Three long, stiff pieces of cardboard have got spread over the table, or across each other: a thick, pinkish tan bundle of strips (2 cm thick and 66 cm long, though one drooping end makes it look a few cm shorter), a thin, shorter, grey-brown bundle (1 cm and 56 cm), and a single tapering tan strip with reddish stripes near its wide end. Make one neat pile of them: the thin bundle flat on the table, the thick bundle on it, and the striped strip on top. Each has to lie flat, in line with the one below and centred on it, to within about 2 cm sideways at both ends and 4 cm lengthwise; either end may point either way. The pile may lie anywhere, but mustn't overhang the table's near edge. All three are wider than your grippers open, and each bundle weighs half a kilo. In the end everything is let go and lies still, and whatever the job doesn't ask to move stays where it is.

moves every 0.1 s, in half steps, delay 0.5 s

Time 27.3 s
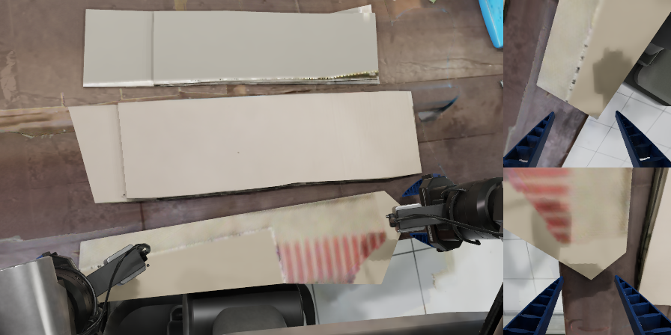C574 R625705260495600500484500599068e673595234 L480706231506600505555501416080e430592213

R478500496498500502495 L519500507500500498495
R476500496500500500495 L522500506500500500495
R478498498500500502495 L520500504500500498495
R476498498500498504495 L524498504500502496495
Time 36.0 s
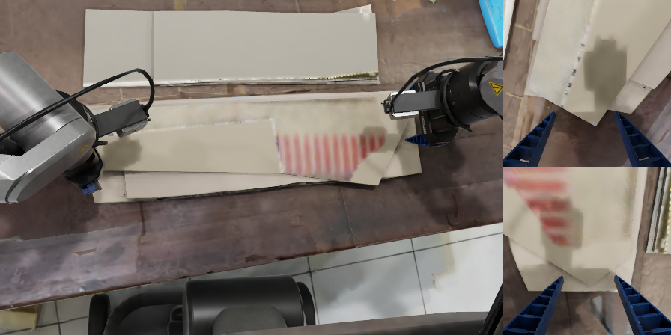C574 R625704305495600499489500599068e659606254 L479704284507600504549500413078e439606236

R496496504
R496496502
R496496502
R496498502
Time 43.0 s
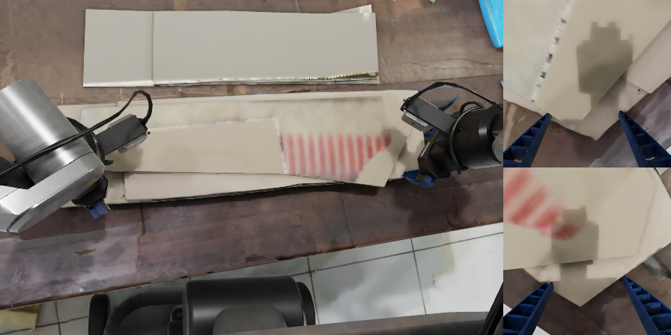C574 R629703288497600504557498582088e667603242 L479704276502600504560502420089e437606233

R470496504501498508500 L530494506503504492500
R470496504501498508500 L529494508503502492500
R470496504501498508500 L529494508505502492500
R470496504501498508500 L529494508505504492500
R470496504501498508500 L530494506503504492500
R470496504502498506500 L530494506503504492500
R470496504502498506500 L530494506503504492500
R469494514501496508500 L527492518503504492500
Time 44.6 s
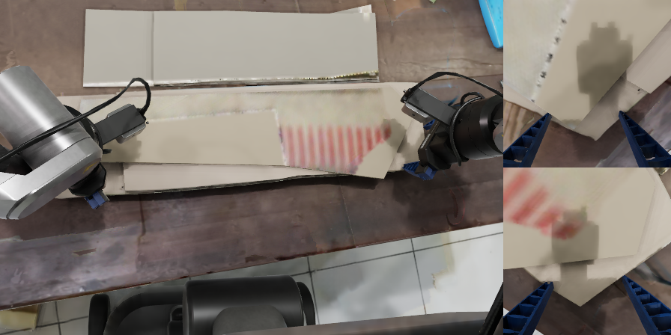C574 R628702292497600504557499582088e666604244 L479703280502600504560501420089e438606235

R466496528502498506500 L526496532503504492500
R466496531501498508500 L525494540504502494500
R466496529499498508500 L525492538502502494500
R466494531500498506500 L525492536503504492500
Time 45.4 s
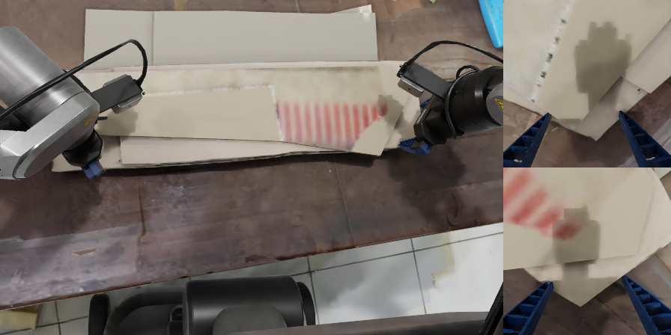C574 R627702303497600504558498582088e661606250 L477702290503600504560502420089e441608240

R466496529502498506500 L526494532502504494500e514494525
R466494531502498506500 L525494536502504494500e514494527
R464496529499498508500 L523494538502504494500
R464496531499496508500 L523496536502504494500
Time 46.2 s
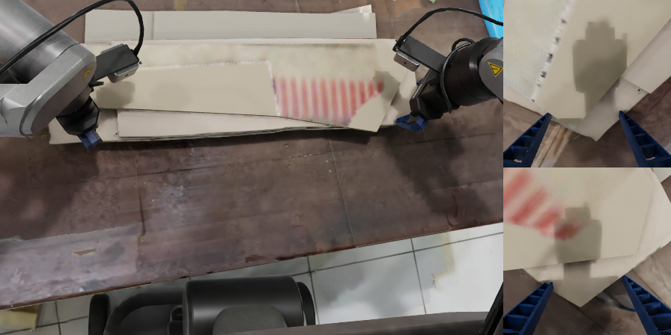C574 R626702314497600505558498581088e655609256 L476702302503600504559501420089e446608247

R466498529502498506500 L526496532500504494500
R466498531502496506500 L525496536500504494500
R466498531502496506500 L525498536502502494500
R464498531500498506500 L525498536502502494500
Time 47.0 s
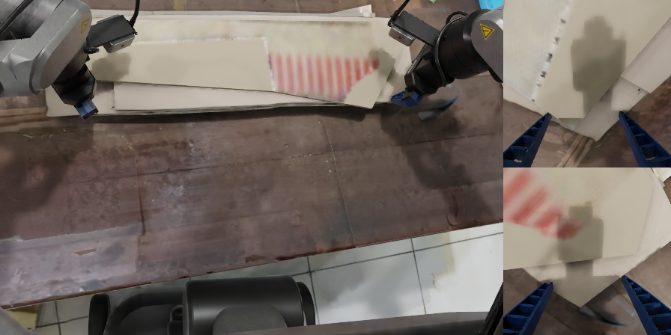C574 R624702324497600505558498582088e647610263 L474703313503600504559501419089e452610254

R466502524502498506500 L526502526502504494500
R468500524500498506500 L528500526502504494500
R468500520500496506500 L528500526502504494500
R467502514502498506500 L529502520502502494500
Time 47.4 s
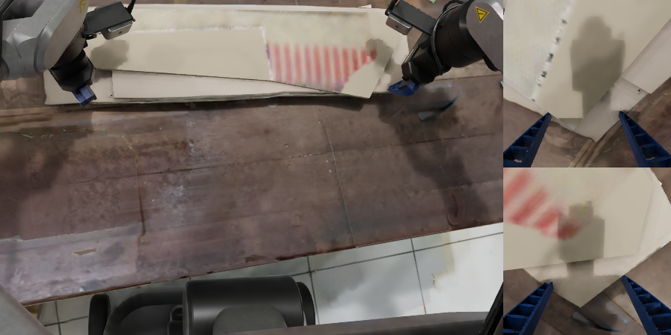C574 R623703329497600504558498581088e642611267 L474703317503600504559501419089e456609258

R467506512502498506500 L529504514502502494500
R469504508502498506500 L529502512502504494500
R469502506502498506500 L529502510502504496500
R470504504502496506500 L529504510502504496500
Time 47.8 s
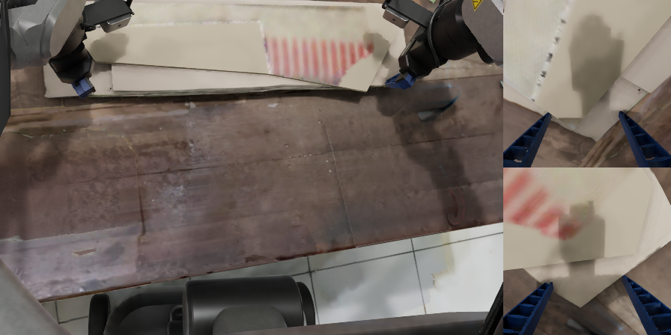C574 R623704332496600504558499581088e637610270 L473705321503600504559501419089e459610261

R470508504500496506500 L529504510502504494500
R474506502500496506514 L525502508502504494514
R476500502500498506507 L521500508502504494506
R482498503 L516500505
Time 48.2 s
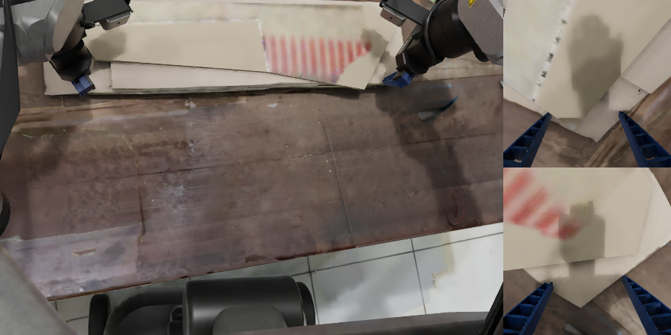C574 R623706333496600504559499581088e634611271 L473706322503600504559501419089e461611262

R488498503 L510500503
R492498501 L508500503
R494498502 L506498502
R498500502 L502498502
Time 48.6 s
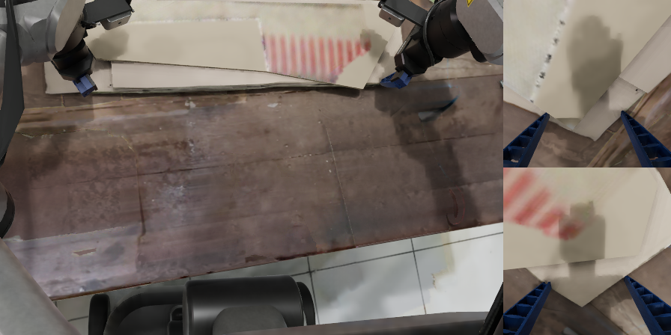C574 R622707334495600504558499582096e633611271 L473707323504600504559501419096e462611262

R500500502 L498500502
R502498502 L498500502
hold
hold
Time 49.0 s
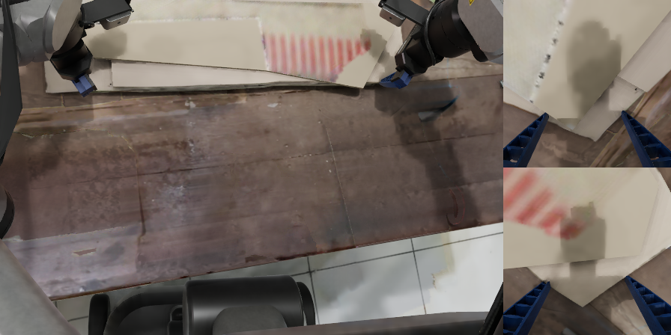C574 R622707334494600504557500582096e633611271 L473707323505600505558501419096e462611262

hold
hold
R508496499502500500506 L490496495500500500506
R521492494500500500506 L479492490500500500506
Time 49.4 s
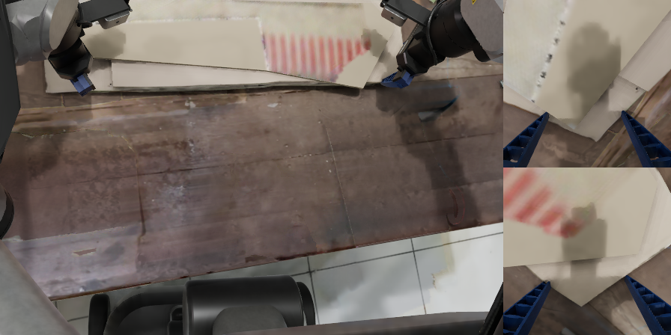C574 R623707334494600504557500582095e633611271 L473707323506600505558501418096e461611262

R521496492 L483494493
R510488495 L492486495
R504478494 L498476496
R508474495 L496472498
R504486494 L498482498
R507488490 L494484496
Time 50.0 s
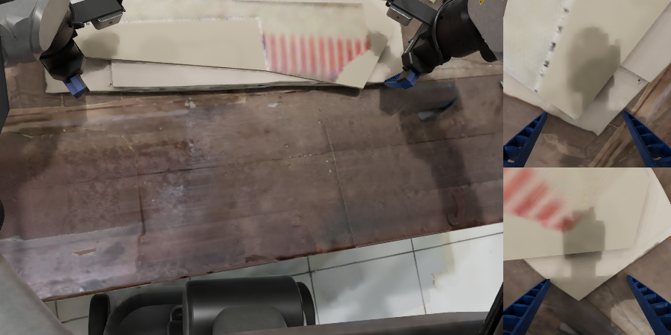C574 R625705334493600505557500582100e636610270 L470706322506600505558501418101e459611261

R511484487 L493480491
R517480487 L489478487
R515478487 L489478487
R515478487 L487476487
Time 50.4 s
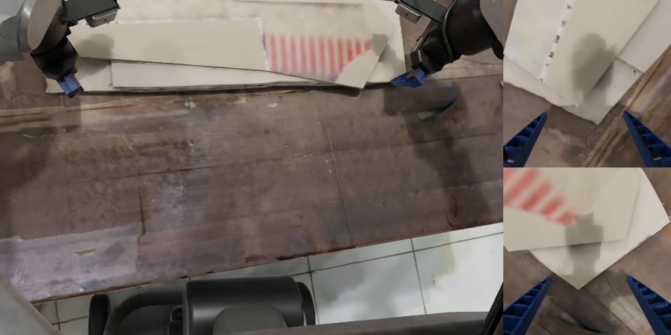C574 R626701333493600505557500582100e639608269 L469702321506600505558501418101e456608259

R515480487 L487476487
R513482487 L489480489
R515482487 L489482489e484476493
R517482485 L487480487e483474493
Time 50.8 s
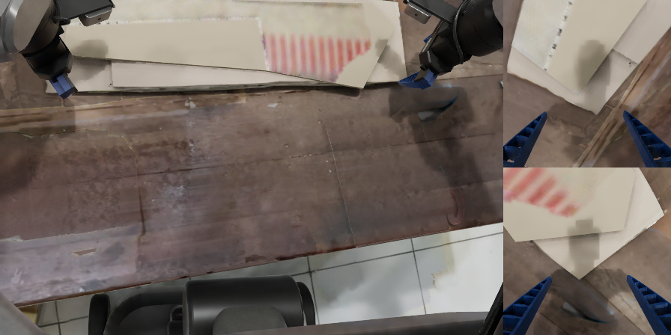C574 R628697332493600505557500582100e644607268 L467698320506600505558501418101e453606257

R519482485 L483478487
R515486487e521476490 L489482487
R509494493e512482495 L495494492
R506498498
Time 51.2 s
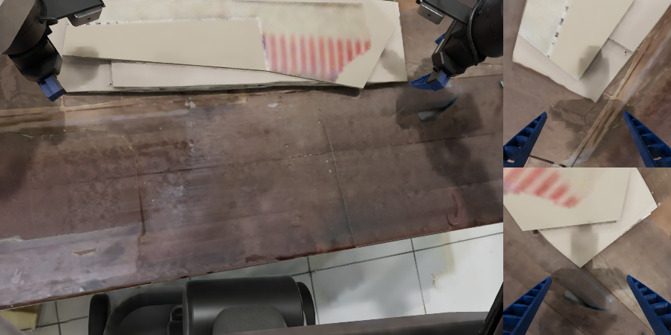C574 R631692330493600505557500582100e648604265 L464693317507600505558500418101e449603255

hold
hold
hold
hold
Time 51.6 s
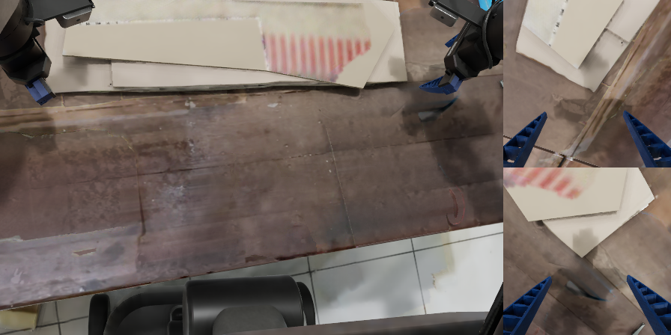C574 R634689327493600504557501582100e652601263 L461690315506600505558501418101e446599252

hold
hold
hold
hold
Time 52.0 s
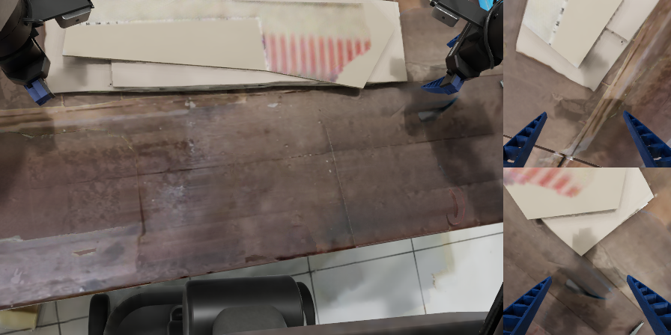C574 R634689327493600504557501582100e652600263 L461689315506600505558501418101e446599252

hold
hold
hold
hold
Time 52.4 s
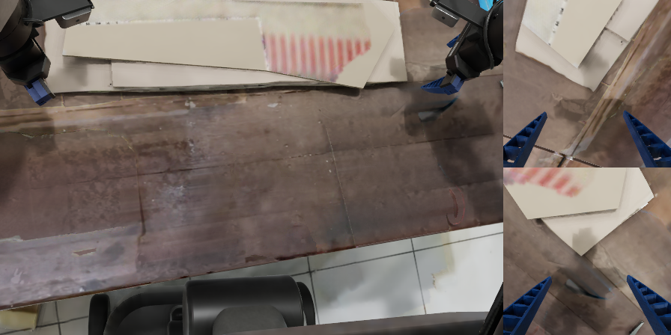C574 R634689327493600504557500582100e652600263 L461689315506600505558501418101e446599252

done
